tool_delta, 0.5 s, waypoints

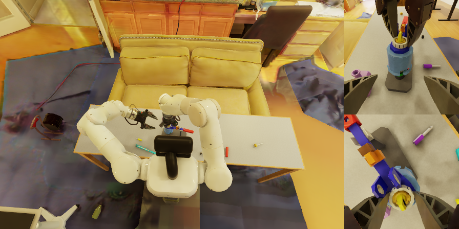R -29 1137 550, -1 100 0, -73 -1 -68, 33. L -125 1143 561, 84 53 -14, -16 0 -99, 70. Camera 1500, 0 87 49, 100 0 0

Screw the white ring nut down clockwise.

R501499500501500517467 L500500500500500501499
